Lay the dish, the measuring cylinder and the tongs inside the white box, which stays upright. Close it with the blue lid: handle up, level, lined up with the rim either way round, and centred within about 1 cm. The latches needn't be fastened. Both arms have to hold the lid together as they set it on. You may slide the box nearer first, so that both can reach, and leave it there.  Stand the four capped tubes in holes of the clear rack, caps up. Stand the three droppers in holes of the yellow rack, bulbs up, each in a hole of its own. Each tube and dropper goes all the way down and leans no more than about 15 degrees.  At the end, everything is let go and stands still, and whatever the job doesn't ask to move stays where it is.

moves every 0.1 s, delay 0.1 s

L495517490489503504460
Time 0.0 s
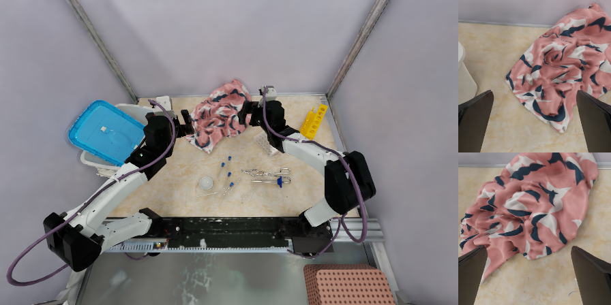C561 R517661389463529588591529529089 L448642367499521598600493503089

L491534480478507508460
L474536472467508510471
L459525467463508511500
L446506465461508511500
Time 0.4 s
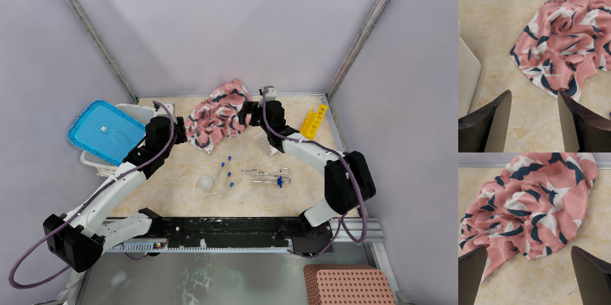C561 R517661389463529588591529529089 L444652363500542591600500500049

L442502463458510512500
L441508465455511511500
L441512467454512509500
L447515473458512504500
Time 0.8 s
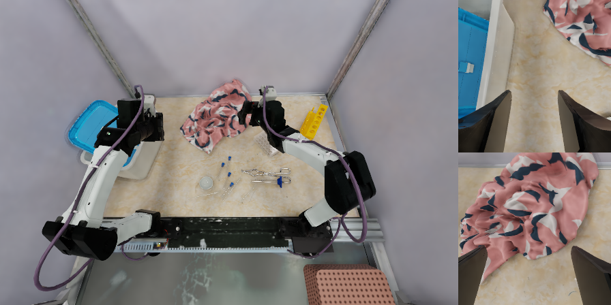C561 R517661389463529588591529529089 L423651357495571570600509498049

L452513480463511500500
L465517480469511497500
L474520479472511495500
L486517479479510495500
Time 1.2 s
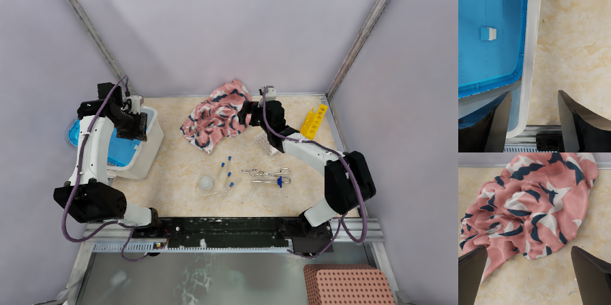C561 R517661389463529588591529529089 L406658354497592540599508491049

L492510483485508496500
L497501489493506497500
L499494494497504498500
L499492498
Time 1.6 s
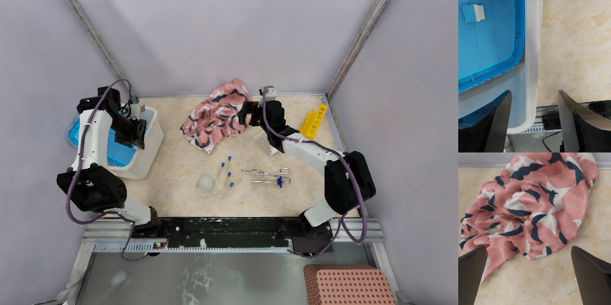C561 R517661389463529588591529529089 L404663349502597524599502484049

L499492499
L499493500
L498494499
L498494500
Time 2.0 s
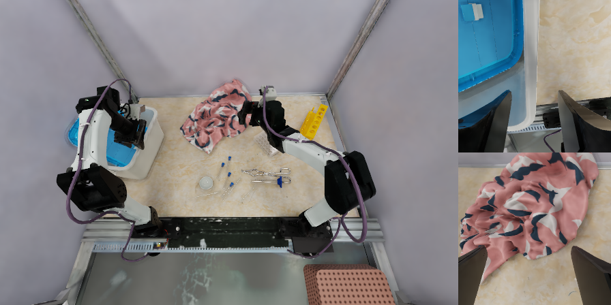C561 R517661389463529588591529529089 L404662349503597524598501482049

L499497499
hold
hold
hold
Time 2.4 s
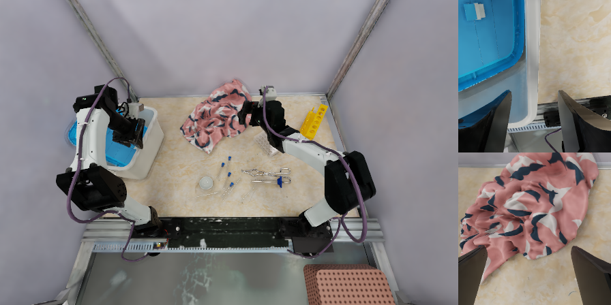C561 R517661389463529588591529529089 L403661349504597524598501482049

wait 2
L500505501
L499510501501501500500
L499520503
L500530505500502500500
L500532506
L500528509
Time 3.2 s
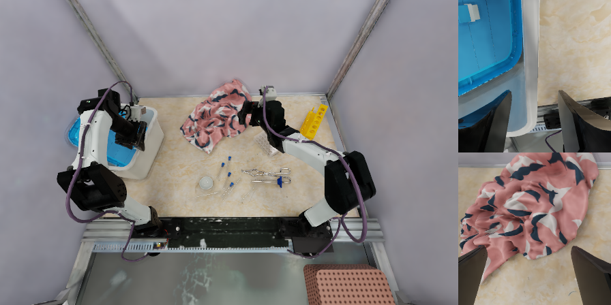C561 R517661389463529588591529529089 L403666349505597522598500481049

L500521509503501501500
L500517508503501501500
L501512506
L502509504
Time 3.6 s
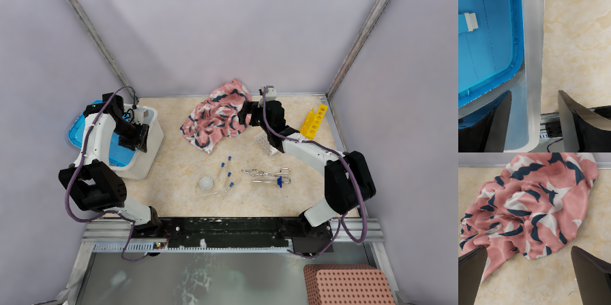C561 R517661389463529588591529529089 L403671351504597524598500481049

L502507502
L502507500
L502507499
L503507499
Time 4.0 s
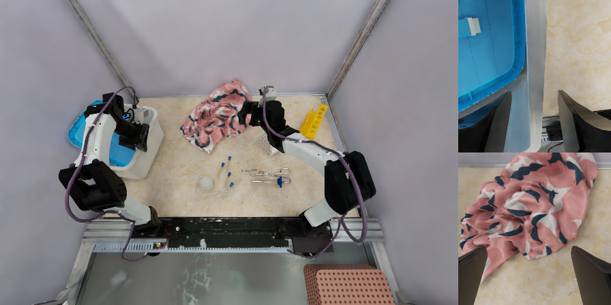C561 R517661389463529588591529529089 L403672352504597525598501481049

L502505499
hold
hold
hold
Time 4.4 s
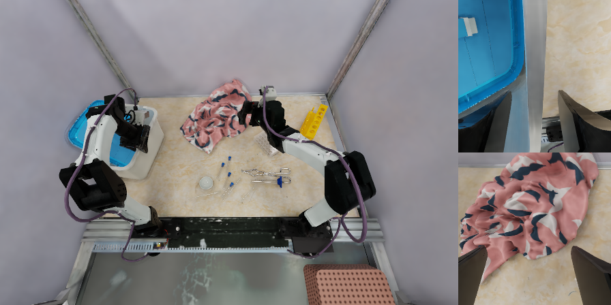C561 R517661389463529588591529529089 L403674351504597524598501481049

hold
hold
L501499499500500500460
L501499499500500500460
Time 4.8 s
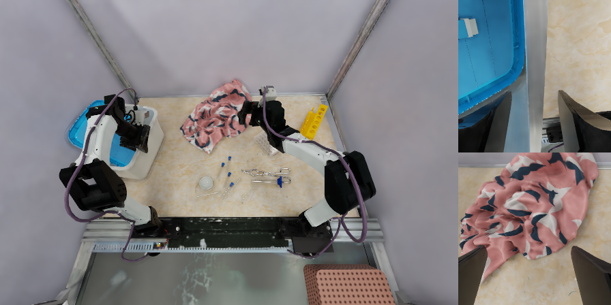C561 R517661389463529588591529529089 L403674351504597524598501481043

L501499499500500500463
L500499499500500500485
L500499499500499500485
L500499499500499500485
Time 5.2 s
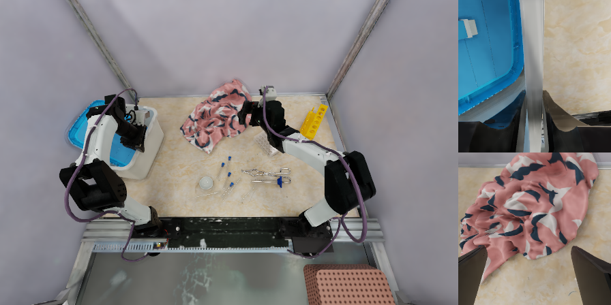C561 R517661389463529588591529529089 L403674351504597524598501480016

L502499502500498500490
L505499505500497500490
L511499512500493499490
L517498519500489499490
L522498527500487498490
L525498534500486498490
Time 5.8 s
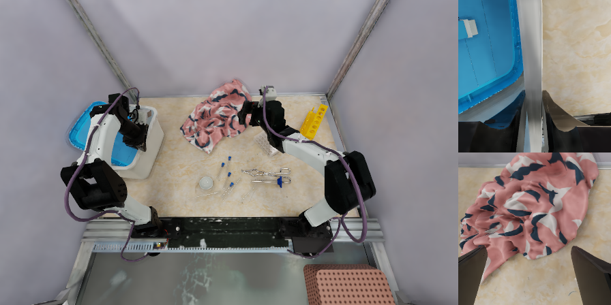C561 R517661389463529588591529529089 L405674353501597524599503484015

L526498537501487498490
L526498538501487498490
L527498537502487497490
L527498538502487497490
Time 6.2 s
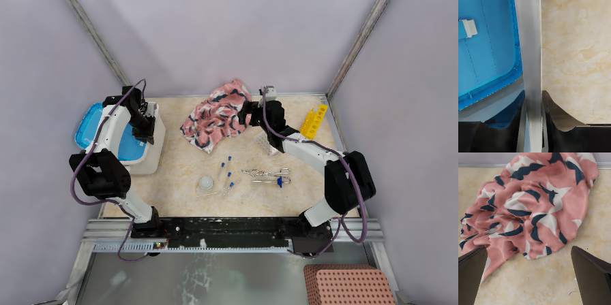C561 R517661389463529588591529529089 L412674362498597523600503496015

L528498540502487497490
L530497542502487497490
L528498539503488497490
L526497535503490497490
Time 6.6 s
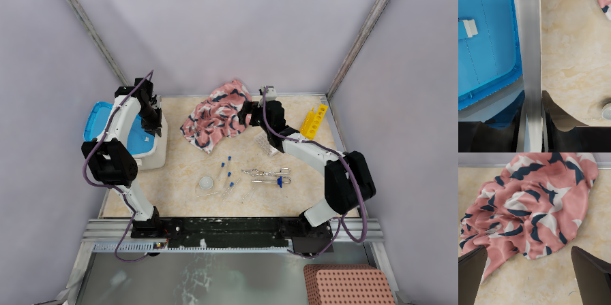C561 R517661389463529588591529529089 L418674372494597522600504508015

L521497529503491497490
L519497527503492497490
L516498521503494497490
L514498518503496497490
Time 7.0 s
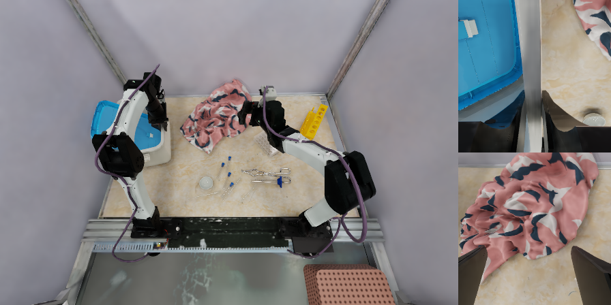C561 R517661389463529588591529529089 L423674378492597522599504516015

L512498514503497497490
L511497513503498497490
L510498512503499496490
L510497512503499496490
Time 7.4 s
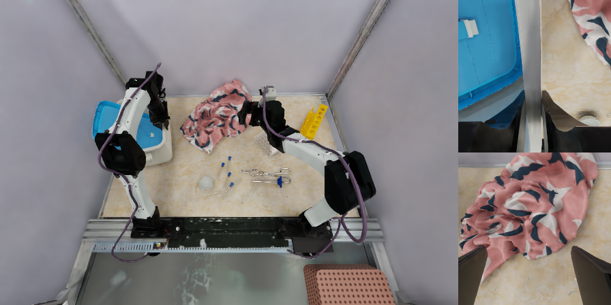C561 R517661389463529588591529529089 L423674379491597522598505518015

L510497511503499496490
L510498511503499496490
L509498510503500497490
L509498508503501497490
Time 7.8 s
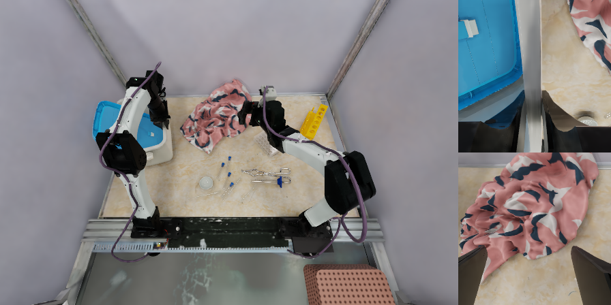C561 R517661389463529588591529529089 L424673380491597522598504520015

L508498507503501497490
L506498506502501497490
L504499505502501498490
L502499505
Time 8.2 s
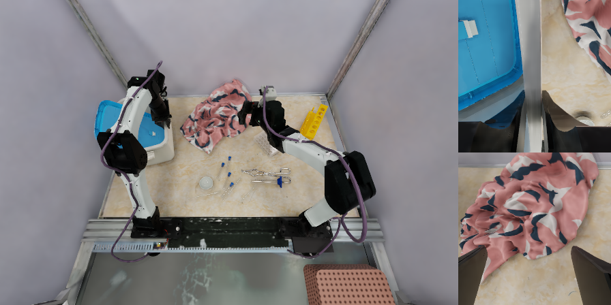C561 R517661389463529588591529529089 L425673381492597523598503520015

L501500503
L500500503
L501500503
L500500502
L501500503
L500500502
L500500502
L500500502
hold
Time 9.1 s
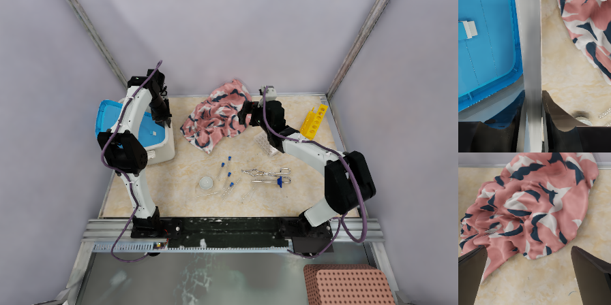C561 R517661389463529588591529529089 L426673382494597524598502520015

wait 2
L498500499
L498501499
L498501499500500501530
L498500499500500501530
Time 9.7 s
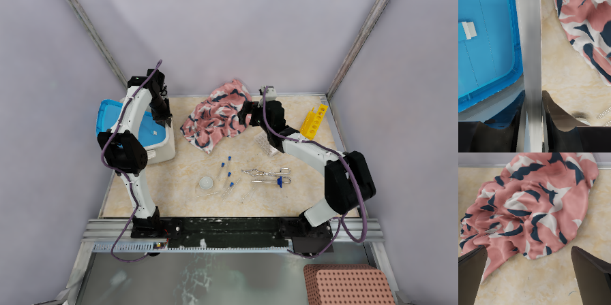C561 R517661389463529588591529529089 L426673382495597525598500519016

L497501498499500501527
L491502488495499505500
L489503484493498506500
L489503485493498506500
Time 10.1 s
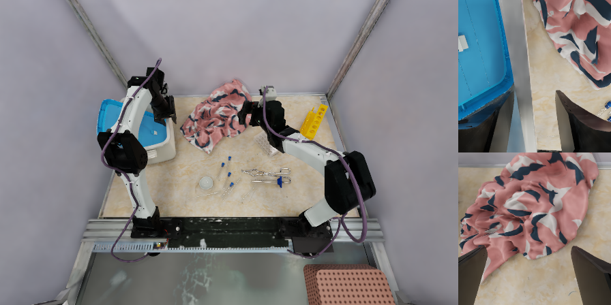C561 R517661389463529588591529529089 L429672386500595530598495518044

L491503486494498505500
L493496487495499504500
L495490490497499502500
L497476494501499500500
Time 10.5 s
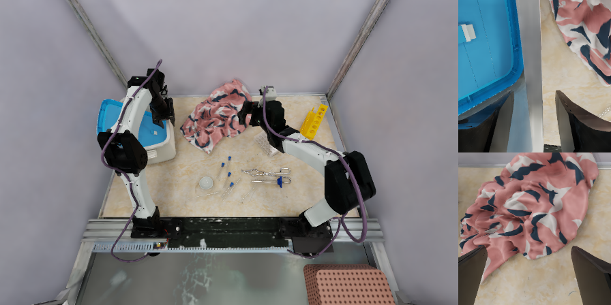C561 R517661389463529588591529529089 L427673382495597525598500519044

L498462500507499499500
L490450499517497495500
L482446492524495492500
L475446481531494488500
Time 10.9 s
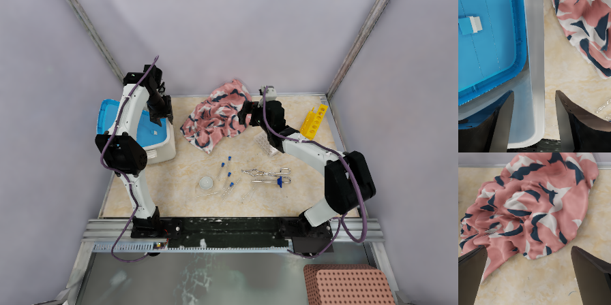C561 R517661389463529588591529529089 L426666380496596528598499519044

L469448480536494486500
L468458484540495485500
L470465489543498486500
L468472489545499487500
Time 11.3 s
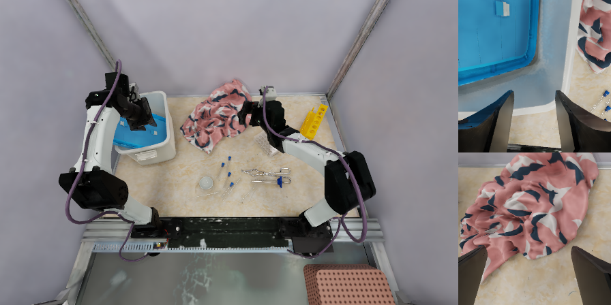C561 R517661389463529588591529529089 L414653366500584554595483527044

L466470487548500490500
L461463486552499495500
L456456485555499501500
L453458483554496505500
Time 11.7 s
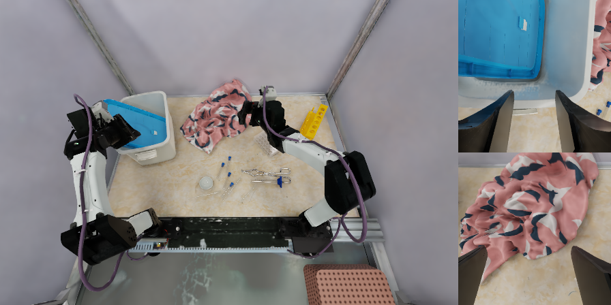C561 R517661389463529588591529529089 L401651354498558581589464528044

L451463480550494507500
L457477481542495507500
L463486483535497506500
L474497493527501502500
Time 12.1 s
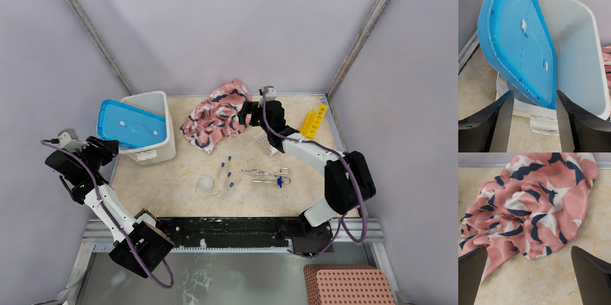C561 R517661389463529588591529529089 L383650344481522596585456527044

L482505500521504498500
L490506507515506496500
L493508509511505495500
L496501508509504498500
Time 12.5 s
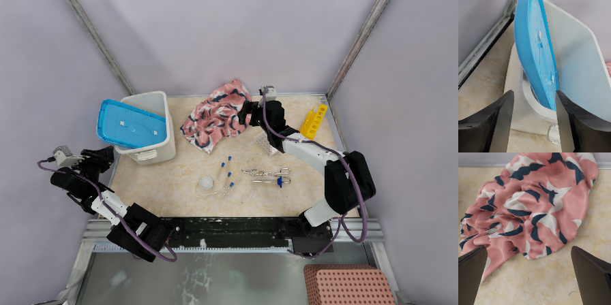C561 R517661389463529588591529529089 L376658342479509597581446522044

L498493506509503501500
L500490504508503503500
L502491503506503503500
L503493502504503502500
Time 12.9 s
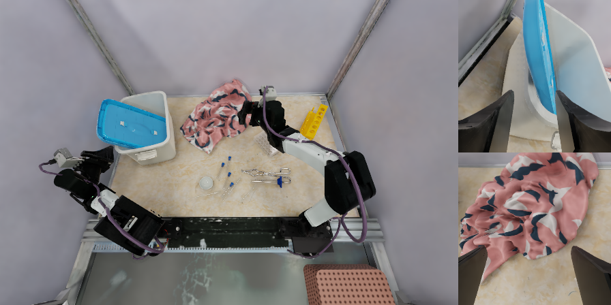C561 R517661389463529588591529529089 L375659344480504598580443519044

L503494502503503501500
L503496501502503501500
L503496501502503501500
L502497501502503501500
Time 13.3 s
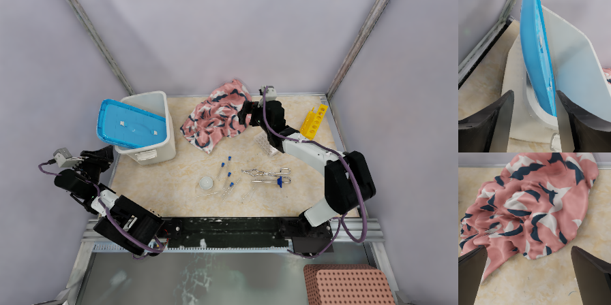C561 R517661389463529588591529529089 L375658344480503598581444518044

L501498501
hold
hold
hold
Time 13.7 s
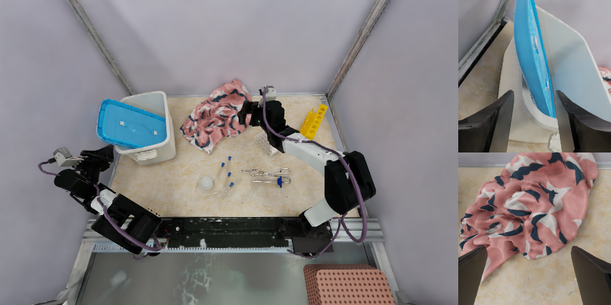C561 R517661389463529588591529529089 L375657345483501599582444514044

hold
L499501499
L499501499
L498503503500498495500
L497504507500497491500
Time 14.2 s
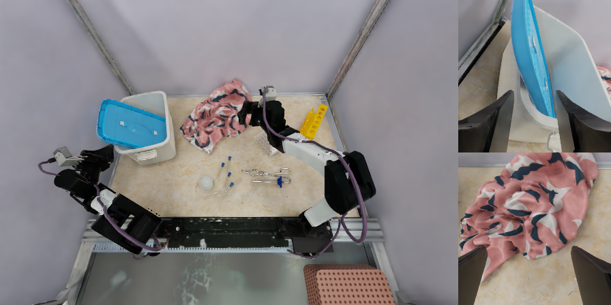C561 R517661389463529588591529529089 L376657345484501599582444514044

L496507518500497485500
L495509527501497481500
L494505535501497485500
L490495536503496491500
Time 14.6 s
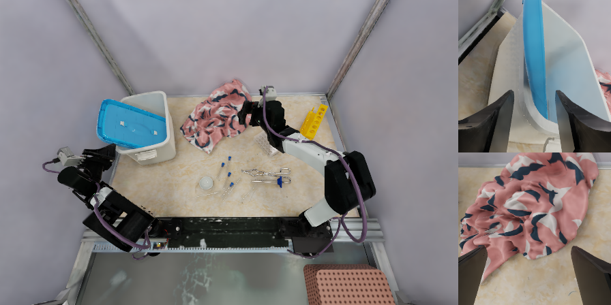C561 R517661389463529588591529529089 L376663349483506598572432516044

L487483533504496499500
L485478530505496503500
L488479523505497504500
L490481518505498505500
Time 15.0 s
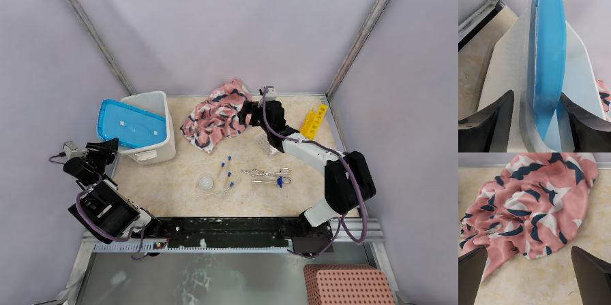C561 R517661389463529588591529529089 L374665357482508598566427518044

L493482513504498505500
L494482510504499505500
L495482509504499504500
L496482508504499504500
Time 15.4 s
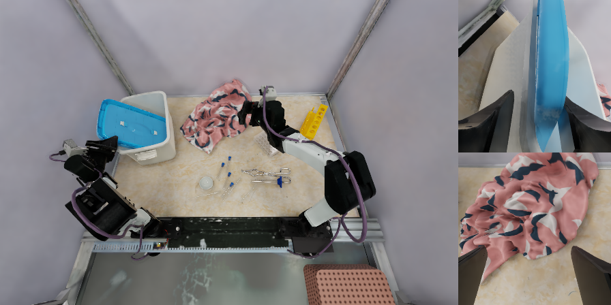C561 R517661389463529588591529529089 L373665359481507598565427518044

L496482508504500504500
L496483508503500504500
L497485507503500504500
L498491505502500503500
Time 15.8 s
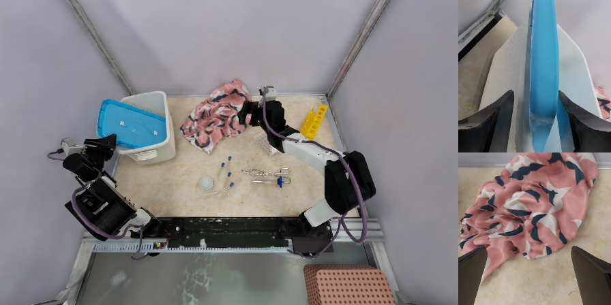C561 R517661389463529588591529529089 L372661360480505598567428517044

L500498502
hold
hold
hold
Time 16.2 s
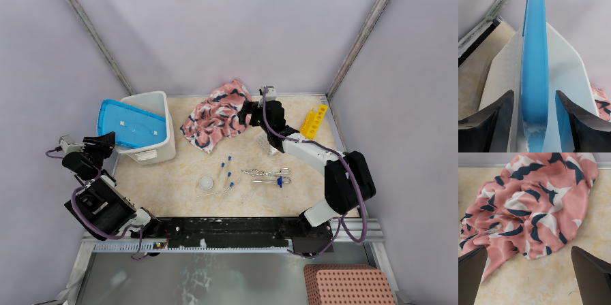C561 R517661389463529588591529529089 L372660361480503598568429516044

R500500500500500500463 L500501500500500500460
R500500500500500500463 L500501500500500500460
R500500500500500500473 L500501500500500500469
L501502499499500499483
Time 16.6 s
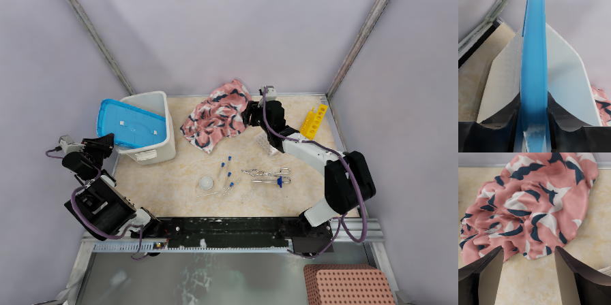C561 R517661389463529588591529529053 L372660361480503598569429516018

L501502499499500499483
L501502499499500499483
L501502499
L500499500
L500497500498500497490
L499486501498500497490
L498475502498500498490
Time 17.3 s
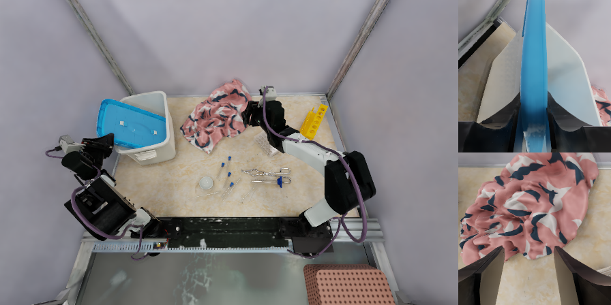C561 R517661389463529588591529529052 L371660361480504598568429517018

L499463502
L500454502
L501450500
L503449499
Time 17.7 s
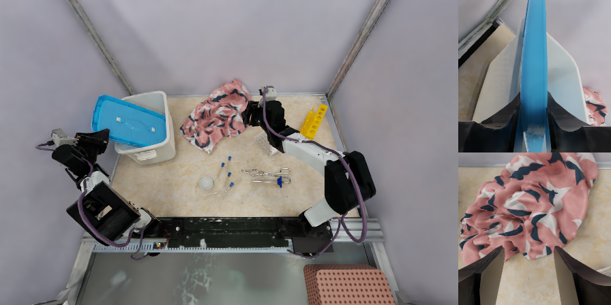C561 R517661389463529588591529529052 L370652362479507598566428519018

L504451497
L505451496502501501490
L505451496
L505451496
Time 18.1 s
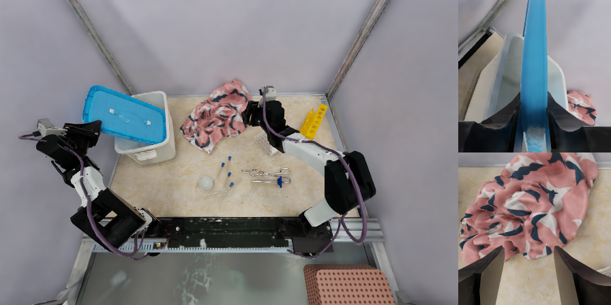C561 R517661389463529588591529529052 L371639362479506598567428519018

L505453496501501500490
L505455495500501499490
L507453495498502502490
L510450495497503506490
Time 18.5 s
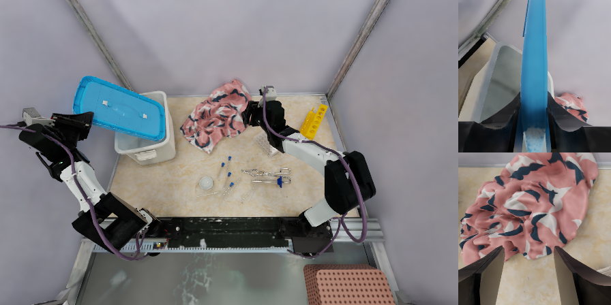C561 R517661389463529588591529529052 L371627362479507598566428519018

L515439500496508518490
L518433504496512527490
L525430509497516537490
L531432510499518544490
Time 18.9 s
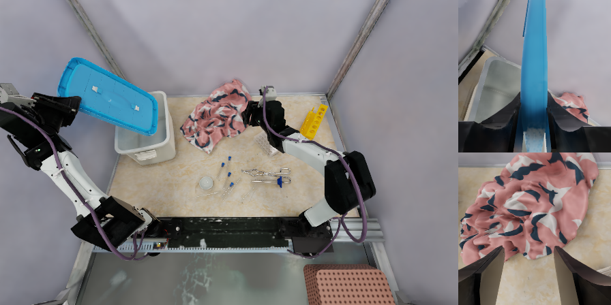C561 R517661389463529588591529529052 L373606363483506598578440517018

L538449507499519547490
L542463504499519549490
R490496493496492507500 L543482502500518549490
R480493487492484514500 L542493501501517550490
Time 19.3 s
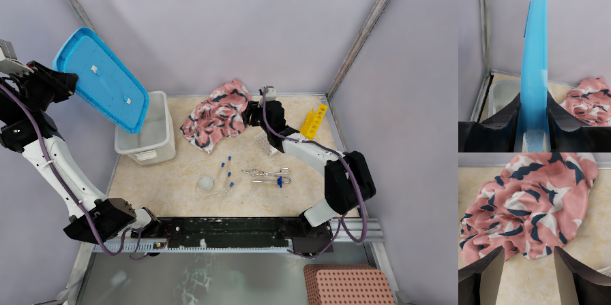C561 R517661389462529588591529529052 L385588366500503600598478501018

R479485482485477524500 L541500501505517550490
R482475481480474531500 L543499497509517551490
R487464481476472537500 L546496493516517552490
R487458480474471540500 L547497492521517552490
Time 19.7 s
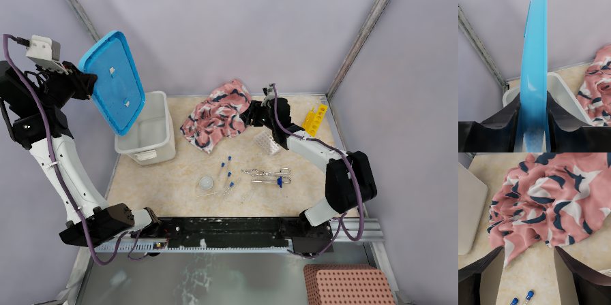C561 R515659386444531577578550537052 L399590368517506598596520482018

R486461477469469540500 L548502492526518550490
R486465475465467539500 L547504492531518548490
R488464477464467537500 L547509491536519546490
R492460479465467535500 L549510489540519544490
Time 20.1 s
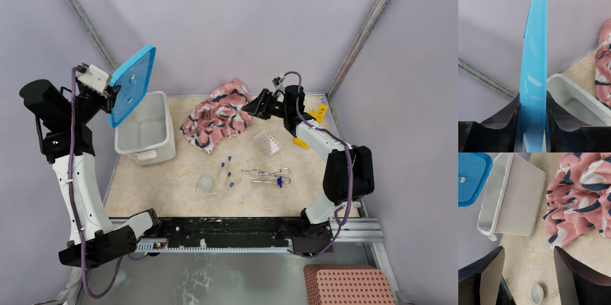C561 R514650384419522554545583533052 L415599365535504594576557470018

R493461483469470530500 L551510486544520542490
R493462487475472525500 L553509484547521540490
R492466486482474519500 L553513481548521537490
R492468484489475514500 L554519479548522534490
